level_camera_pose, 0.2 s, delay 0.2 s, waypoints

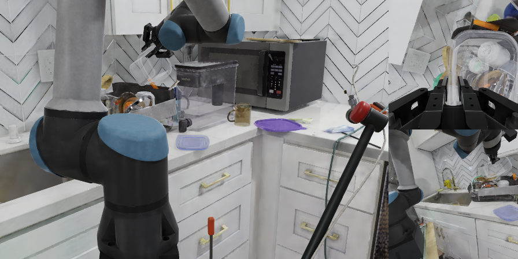R -156 90 1283, -60 51 62, 62 78 -4, 14. Camera 410, 0 27 96, 100 0 0
R461522571440551562562578496014

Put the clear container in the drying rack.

R433528585439549562561579497000
